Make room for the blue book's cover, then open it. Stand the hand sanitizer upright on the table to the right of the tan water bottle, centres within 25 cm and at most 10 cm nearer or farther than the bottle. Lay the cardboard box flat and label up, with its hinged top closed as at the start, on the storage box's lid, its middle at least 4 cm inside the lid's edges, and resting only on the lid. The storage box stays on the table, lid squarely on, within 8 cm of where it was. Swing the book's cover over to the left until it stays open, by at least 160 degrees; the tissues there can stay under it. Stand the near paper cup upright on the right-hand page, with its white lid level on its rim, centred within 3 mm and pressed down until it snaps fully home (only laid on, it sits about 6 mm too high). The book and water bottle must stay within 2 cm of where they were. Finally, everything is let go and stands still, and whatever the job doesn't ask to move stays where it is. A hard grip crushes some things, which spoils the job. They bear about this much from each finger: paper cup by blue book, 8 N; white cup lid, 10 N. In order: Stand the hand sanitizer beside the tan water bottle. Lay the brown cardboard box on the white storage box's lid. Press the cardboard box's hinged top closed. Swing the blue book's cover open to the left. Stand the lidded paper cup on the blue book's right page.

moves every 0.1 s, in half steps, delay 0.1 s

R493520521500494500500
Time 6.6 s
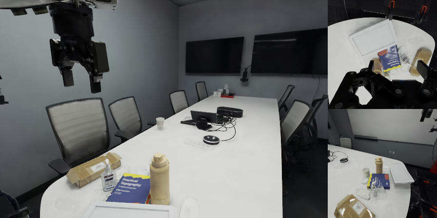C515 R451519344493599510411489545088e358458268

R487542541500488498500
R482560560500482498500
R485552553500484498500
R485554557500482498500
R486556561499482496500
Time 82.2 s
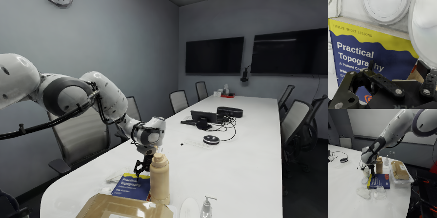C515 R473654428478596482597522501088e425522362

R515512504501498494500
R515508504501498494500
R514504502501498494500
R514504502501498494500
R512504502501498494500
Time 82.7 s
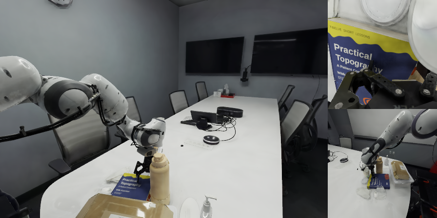C515 R473656428479596482598522501088e425524362

R508504501
R502502500
hold
hold
hold
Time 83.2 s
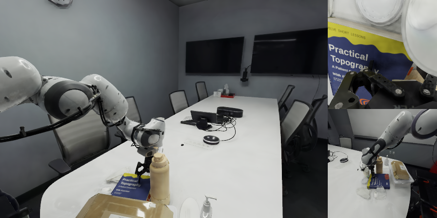C515 R475656428482597482598519502088e425524362

hold
hold
hold
hold
hold
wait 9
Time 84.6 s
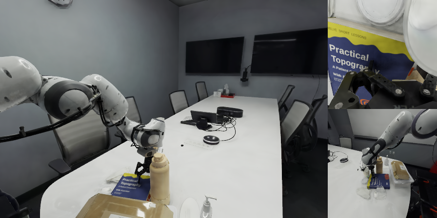C515 R474657428481597483598519502088e426524362

hold
hold
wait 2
R496502501
R492502503
R487500504
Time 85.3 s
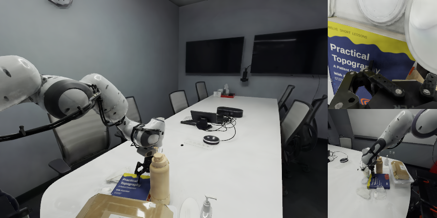C515 R474656428481597483598520502088e425523362

R485500505
R489498504
R492498501
R496498501
hold
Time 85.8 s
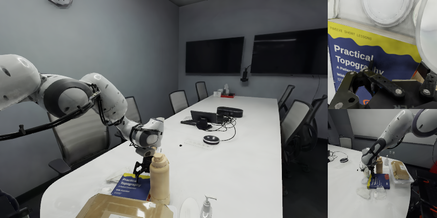C515 R472656429481597483598520503088e425522362

hold
hold
hold
hold
R494496501
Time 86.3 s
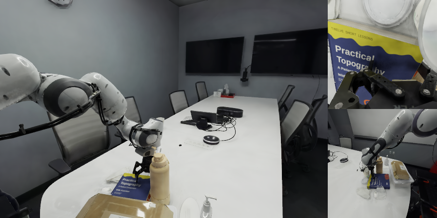C515 R472656429481597483598520502088e425522362

R490490502
R488480500
R486472500500500502500
R482458501
R480450503501500506500
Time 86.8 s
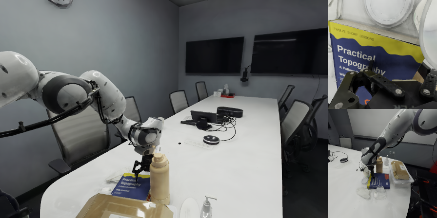C515 R471654429482597483598519502088e425519362

R474436504501500508500
R470426505500502510500
R460414503500502512500
R454404502500502514500
R441394498505496515500
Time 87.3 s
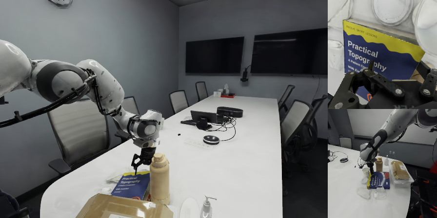C515 R471645430482597483598519503088e424512361

R430386496507492517500
R438414492507492517500
R450444490505494515500
R464474490503496516500
R474492490502498514500
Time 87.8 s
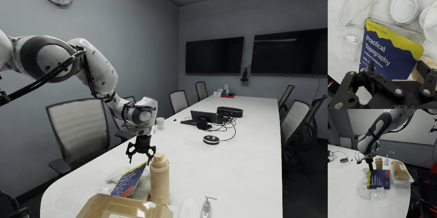C515 R464628430481597485598520506088e420498358

R478500492502498514500
R479502495502498514500
R479502495502500512500
R479502495500500510500
R486500498
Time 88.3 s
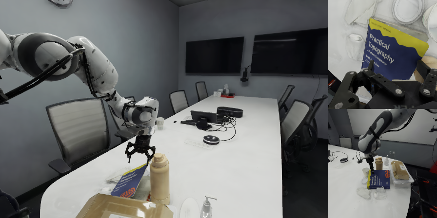C515 R462628429476596486597525507088e421497357

R503496506
R514494508
R517494507
R517494505
R513496504
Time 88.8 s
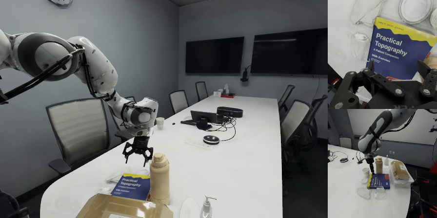C515 R460628429474595486596528507088e421497356

R509500503
R506502501
R504504499
R502504498
R502504498
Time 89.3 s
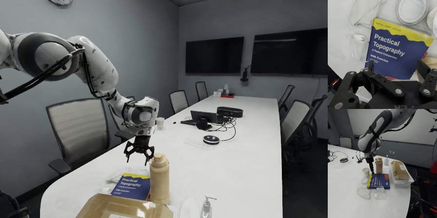C515 R461627430474596486596527507088e421497356

R500504500
R500504500
R500504500
R500504500
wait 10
R524518498497502494500
R548536496494504491500
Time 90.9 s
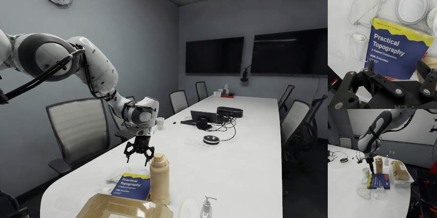C515 R461628429475596486596527507088e421497357

R548536498494504491500
R553552499494506489500
R557562502494508489500
R543550505494508491500
R534560506497506492500
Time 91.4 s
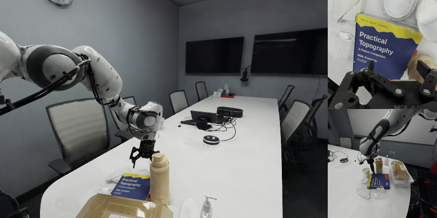C515 R470635428479596483597522505088e423504359

R524566508499504494500
R517554507
R516556509
R514552510501504496500
R512540512503504495500
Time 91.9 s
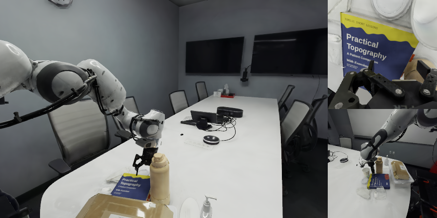C515 R472644427480596481598521504088e425513361

R512538512503504495500
R510534512503504495500
R510532512503504495500
R510524510503504495500
R510522510503504495500
